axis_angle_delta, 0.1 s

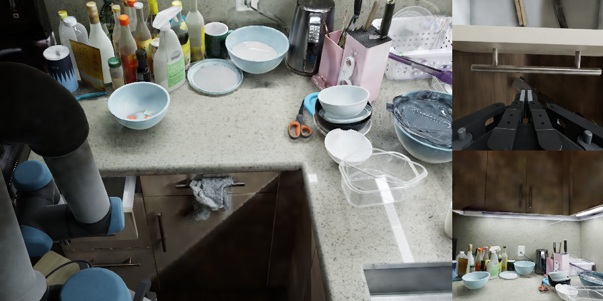R 185 299 -44, 10 6 -99, 50 -87 0, 1. Camera -271 -400 1013, 63 32 -71, 45 -89 0

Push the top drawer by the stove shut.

position: 0.3 0.2 -3.4; rotation: -0.58 0.82 0.00 1.9; gripper: 0.0
